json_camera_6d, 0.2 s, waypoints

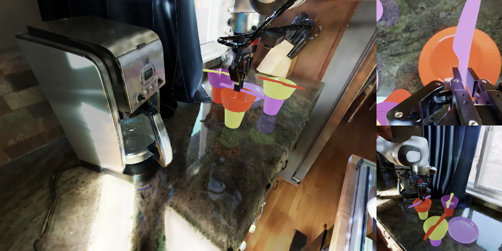R 170 -131 615, 3 81 59, -61 48 -62, 15. Camera 428, 1 -79 -61
{"arm": {"position": [0.170, -0.131, 0.615], "rotation": [0.789, 0.341, -0.511, -0.614, 0.483, -0.624], "gripper": 0.015}}

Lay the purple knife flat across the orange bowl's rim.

{"arm": {"position": [0.160, -0.130, 0.623], "rotation": [0.784, 0.368, -0.500, -0.621, 0.472, -0.626], "gripper": 0.000}}
